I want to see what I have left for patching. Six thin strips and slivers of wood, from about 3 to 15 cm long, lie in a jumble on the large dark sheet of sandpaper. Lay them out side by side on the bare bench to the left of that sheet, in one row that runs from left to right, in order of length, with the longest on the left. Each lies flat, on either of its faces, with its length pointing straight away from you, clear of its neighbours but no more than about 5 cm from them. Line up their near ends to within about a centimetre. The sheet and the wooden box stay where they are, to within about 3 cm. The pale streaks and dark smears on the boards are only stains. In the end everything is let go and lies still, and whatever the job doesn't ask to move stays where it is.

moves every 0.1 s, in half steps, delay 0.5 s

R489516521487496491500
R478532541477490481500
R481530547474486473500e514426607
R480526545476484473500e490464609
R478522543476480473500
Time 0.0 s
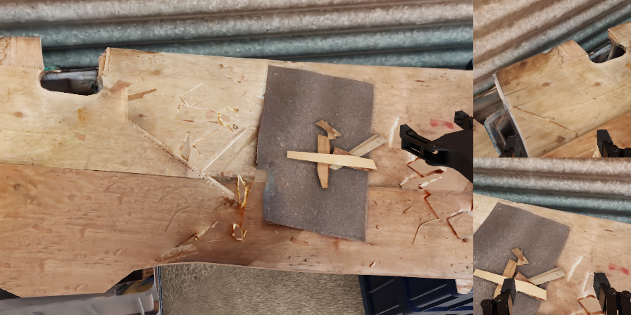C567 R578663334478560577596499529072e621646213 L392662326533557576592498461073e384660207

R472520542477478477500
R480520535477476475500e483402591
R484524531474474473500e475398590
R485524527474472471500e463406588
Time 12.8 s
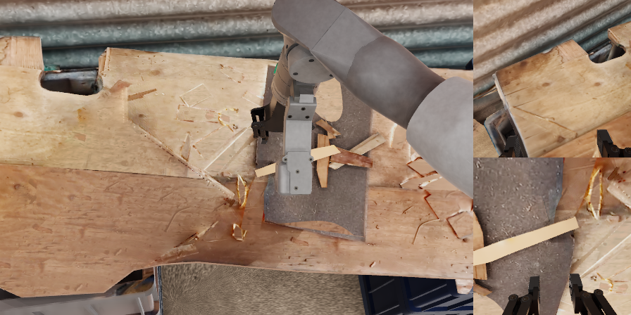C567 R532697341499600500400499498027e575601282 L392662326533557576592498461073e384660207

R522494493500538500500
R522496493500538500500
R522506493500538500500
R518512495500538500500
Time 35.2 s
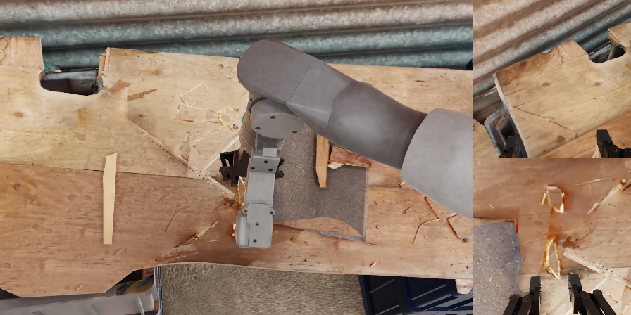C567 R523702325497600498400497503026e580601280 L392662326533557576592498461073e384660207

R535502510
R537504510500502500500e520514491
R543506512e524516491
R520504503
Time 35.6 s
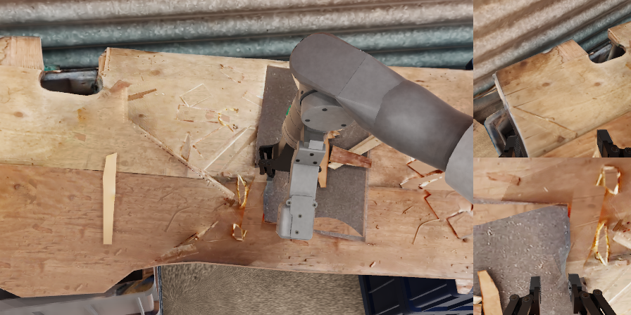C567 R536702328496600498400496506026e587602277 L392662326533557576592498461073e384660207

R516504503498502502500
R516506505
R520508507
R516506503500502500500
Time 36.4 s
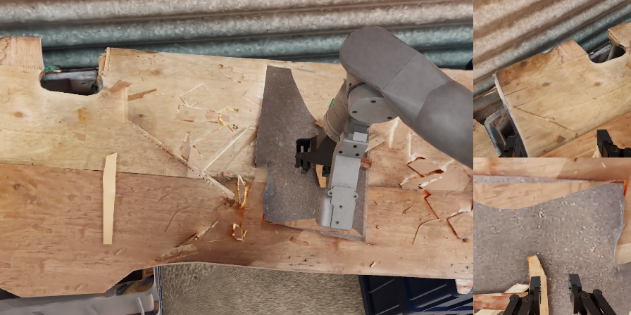C567 R549704331495600498400495509026e593605274 L392662326533557576592498461073e384660207

R506504502
hold
hold
hold
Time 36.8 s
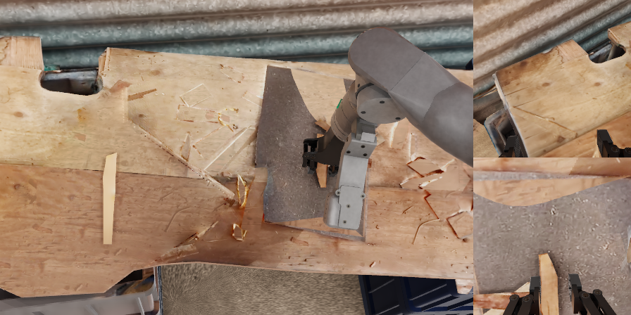C567 R551705332495600498401495509026e594605274 L392662326533557576592498461073e384660207

R500506500502502494500
R498510500501502486500
R492508496499500488500
R492508498
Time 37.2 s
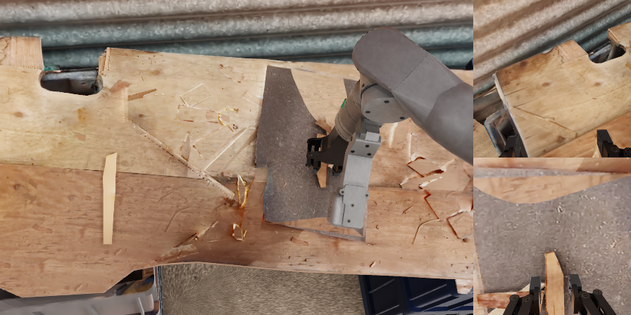C567 R553705332495600498401496509026e595606274 L392662326533557576592498461073e384660207

R500510500
R500510500
R498510500
R498510500
R498512500
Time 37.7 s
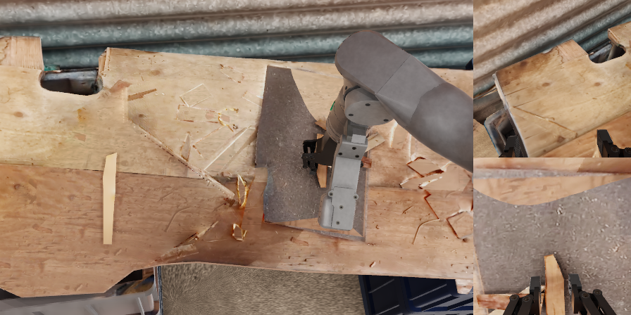C567 R552707332502600499401502511026e592605275 L392662326533557576592498461073e384660207

R498510500
R498512500
R500500500
R500500500
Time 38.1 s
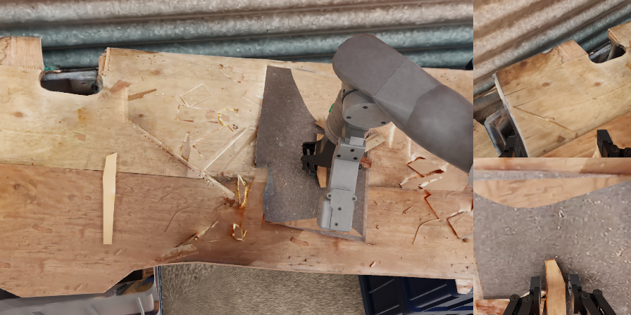C567 R553708332502600498401502511026e592606276 L392662326533557576592498461073e384660207

hold
hold
R500506500500500500495
R500510500500500500495
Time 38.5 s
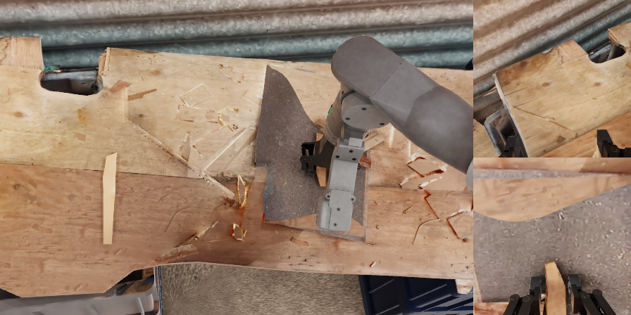C567 R552709333502600499401502511025e591607276 L392662326533557576592498461073e384660207

R502508498500500500494
R504506498500500498494
R504506498500500498494
R506506498
R506506498
R504506498
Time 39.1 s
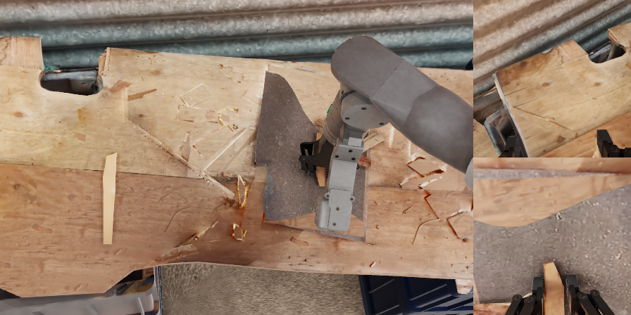C567 R552709333501600499401501510021e591607276 L392662326533557576592498461073e384660207

R504506498500500498507
R506498498
R506490498
R504472498
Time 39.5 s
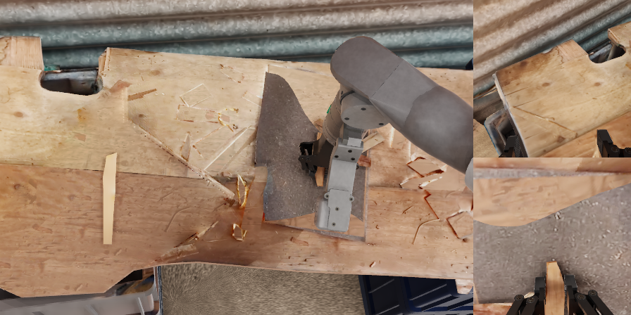C567 R552710333501600499401501511018e591607276 L392662326533557576592498461073e384660207

R500456500
R498468502
R498486502
R498498498
R498498500
hold
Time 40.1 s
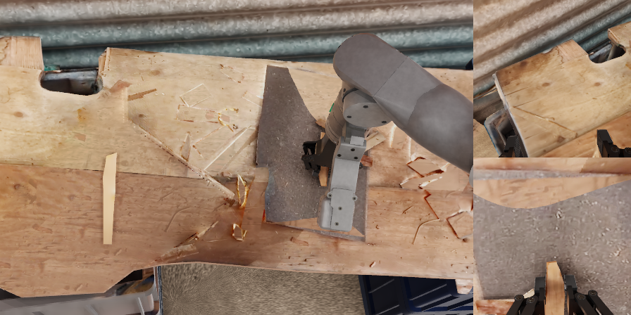C567 R553707332502600498401502511018e592606276 L392662326533557576592498461073e384660207

hold
hold
R480492493500498500500
R463488486500496500500
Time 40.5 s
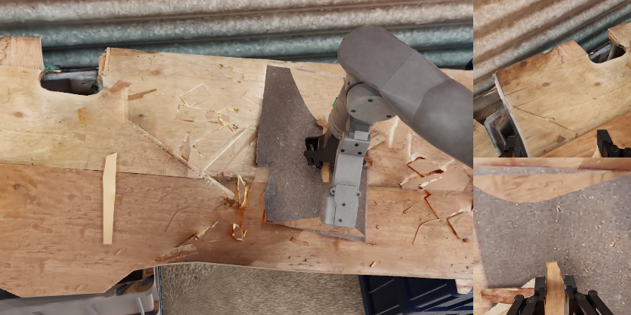C567 R553704332502600499401502511018e592604275 L392662326533557576592498461073e384660207

R445488481500494502500
R441488479500494502500
R437490475500492500500
R435492476500492500500
R435496476498494500500
R437498475498494500500
R437500475500492502500
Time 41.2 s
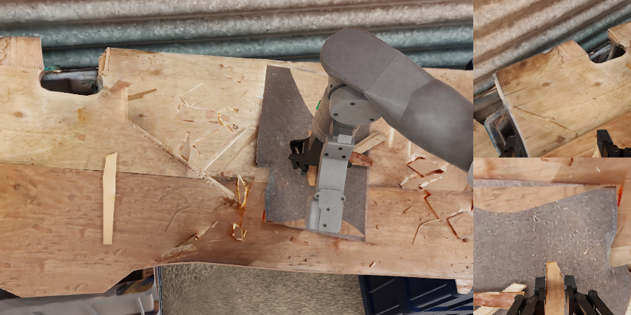C567 R545702330502600499400502509018e590603276 L392662326533557576592498461073e384660207

R435500476500492502500
R434502474500494500500
R434502474500494500500
R436502473498494500500
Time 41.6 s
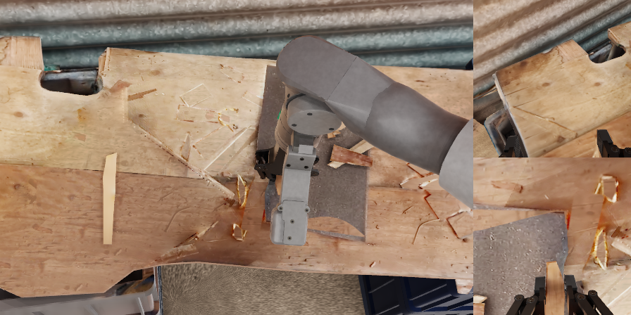C567 R533701325501600498400502505018e585601278 L392662326533557576592498461073e384660207

R436500473498494500500e453488511
R437500475500494502500e450486509
R439500479502494500500
R439502475500494500500
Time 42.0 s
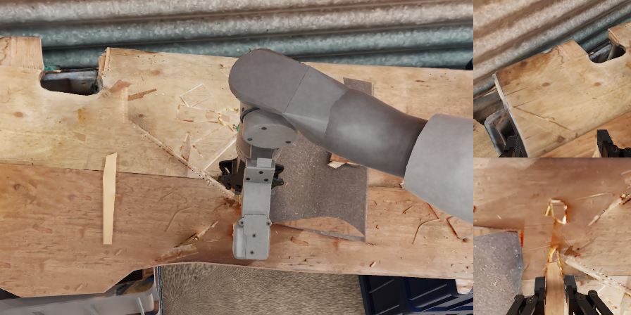C567 R520700320501600499400501501018e579601281 L392662326533557576592498461073e384660207

R437504475500494500500
R463504486
R467508488500496500500
R465512488
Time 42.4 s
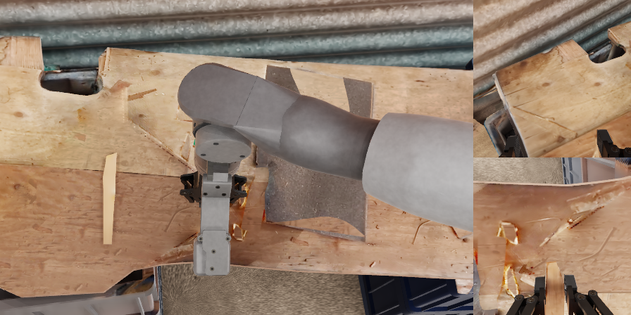C567 R509700316500600498400500498018e571599283 L392662326533557576592498461073e384660207

R461512484498496502500
R477508491
R488514497e482500501
R490518497e482502501
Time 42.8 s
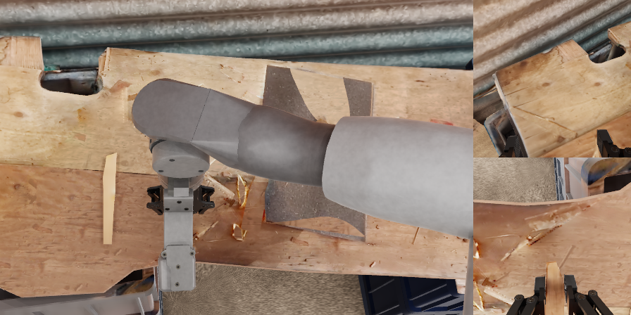C567 R498701312500600498400500494018e563600284 L392662326533557576592498461073e384660207

R494518498
R494516498
R494518498500498500500
R494516498
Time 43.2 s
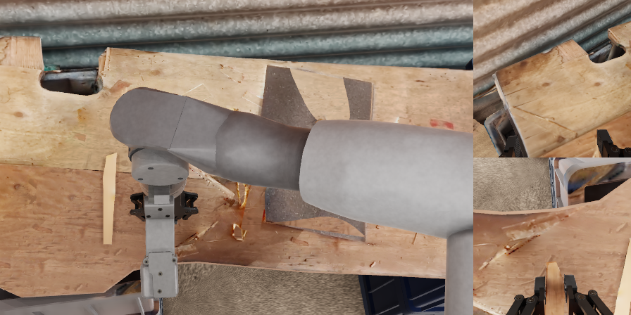C567 R492703309500600498400499492018e559601285 L392662326533557576592498461073e384660207

R496516498
R496514498
R498508498500500500514
R498504500500498500509
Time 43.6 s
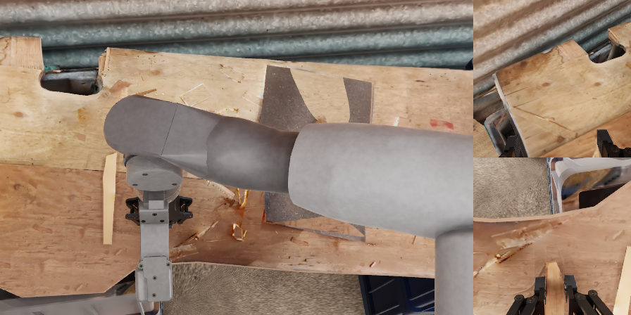C567 R490706309499600498400499492018e556602285 L392662326533557576592498461073e384660207

R500502502500498500505
hold
hold
hold
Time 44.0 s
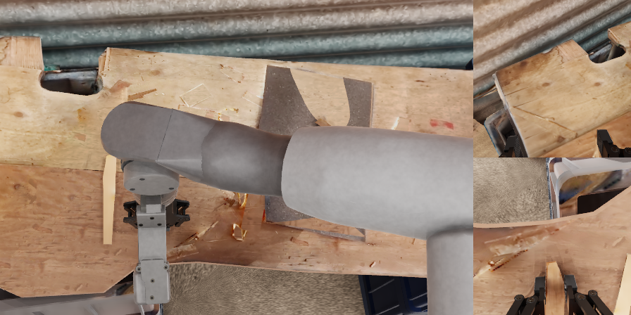C567 R490708308499600498400499492019e555604285 L392662326533557576592498461073e384660207

hold
hold
hold
hold
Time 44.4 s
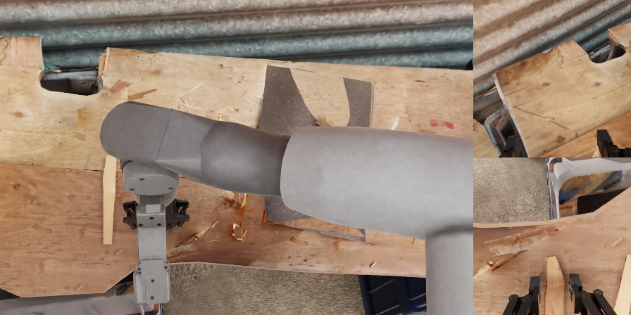C567 R490708309499600497400499491027e555603285 L392662326533557576592498461073e384660207

R506482504500498500500
R512462507500494500500
R531460522502488500500
R546468533502482502500
R558482541500480502495
R562490541500482500495
R562496543500482500495
R560498541500482502500e544516498
R562500541500482502500e544522496
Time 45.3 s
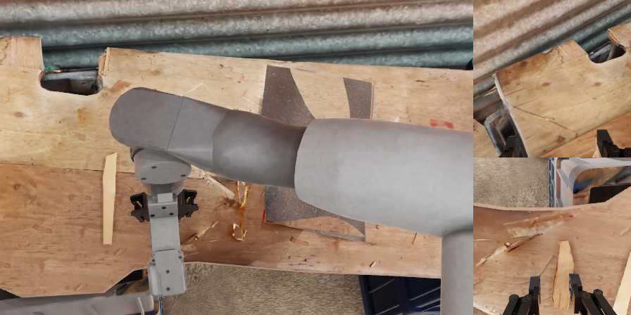C567 R494703311500600498401499483027e558601285 L392662326533557576592498461073e384660207

R558500539498482502500
R556500539500482502500
R558500541500482502500
R558500539498482502500
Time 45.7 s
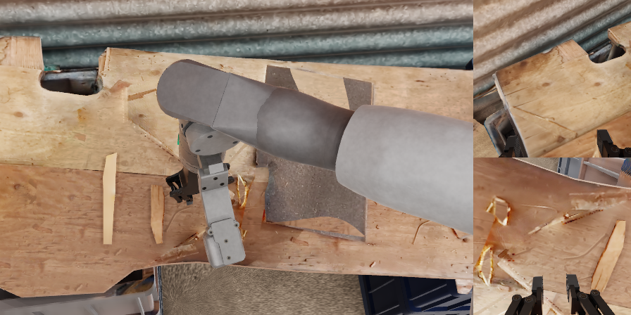C567 R506701319500600498405499468021e566600284 L392662326533557576592498461073e384660207

R556500539498482504500
R556500537498482504500
R560498537500482502500
R567494544502480498500
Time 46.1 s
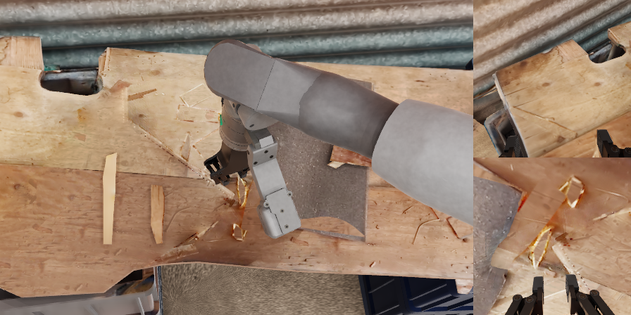C567 R518701327500600498411499454021e573604283 L392662326533557576592498461073e384660207

R564496542500482500500e496482498
R562500541500482502500
R564500542502480500500
R539498526502490498500
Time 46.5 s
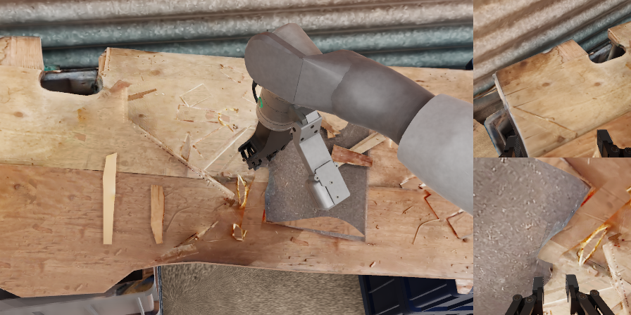C567 R529702335498600497419496441021e577606282 L392662326533557576592498461073e384660207

R533500522500492498500
R531504524500486502500
R542506528502488500500
R525504515
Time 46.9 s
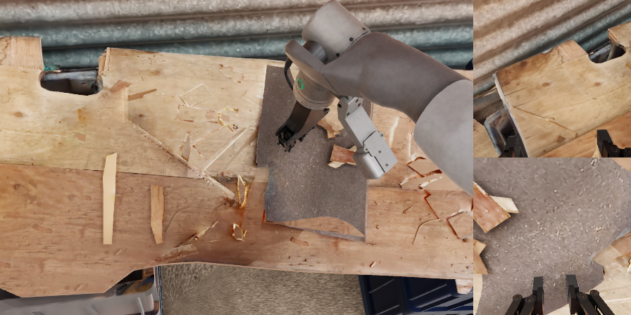C567 R542702343497600497429496429021e576603282 L392662326533557576592498461073e384660207

R517506511500496500500e508522502
R515508511500494500500e510526501
R513510509500496504500
R511508509500494502500
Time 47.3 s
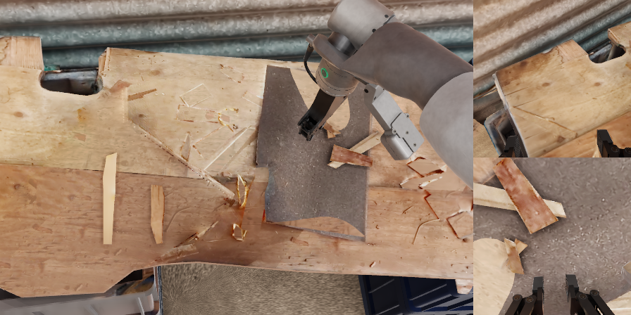C567 R548702348498600497435496424021e574603282 L392662326533557576592498461073e384660207

R512506507
R510506507500496500500
R510506507
R513506509500496500500e506522500
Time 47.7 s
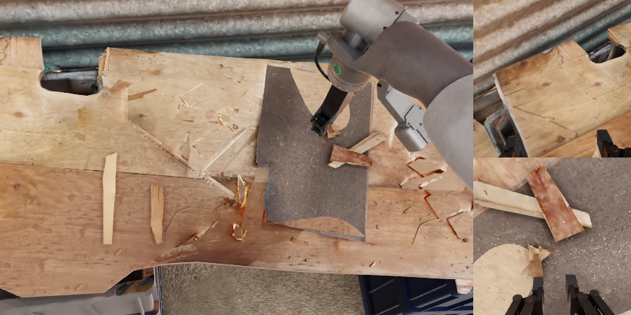C567 R553704351498600497439497421021e575606283 L392662326533557576592498461073e384660207

R508504506e508520500
R496504500
hold
hold
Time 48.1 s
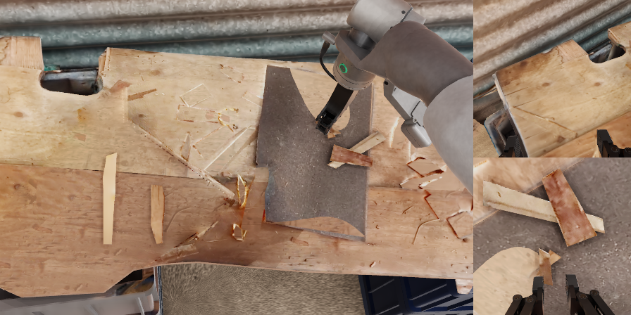C567 R555705352498600497442496419021e574608283 L392662326533557576592498461073e384660207

hold
R498502504
R492504506502500504500
R488504507
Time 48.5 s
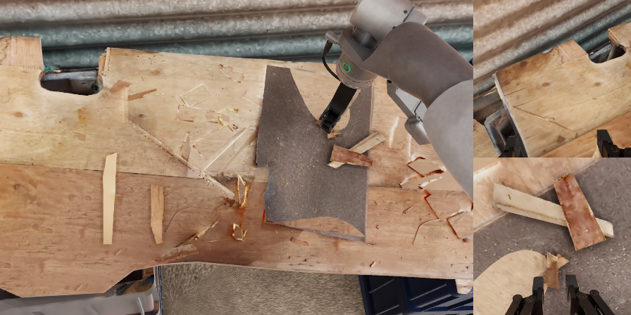C567 R556706353498600497443496418021e575611283 L392662326533557576592498461073e384660207

R488506507502500504500
R488506507
R486506507502500504500
R490506505
R496508502
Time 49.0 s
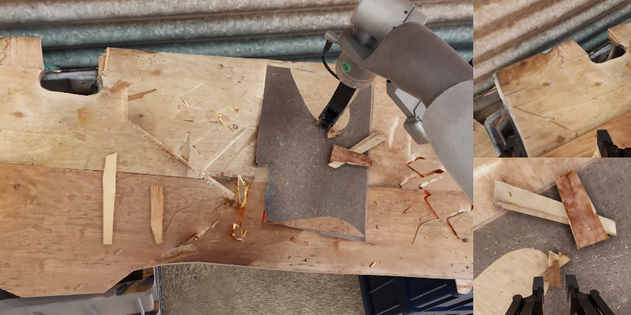C567 R556706354497600497443496418021e574611283 L392662326533557576592498461073e384660207

R498510502
R496510500
R496510500
R496510500
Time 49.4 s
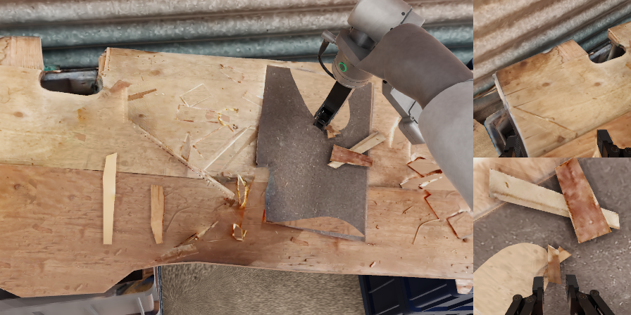C567 R554707355495600499443496418021e574613284 L392662326533557576592498461073e384660207

R496510500
R494510500
R500500500
R500500500
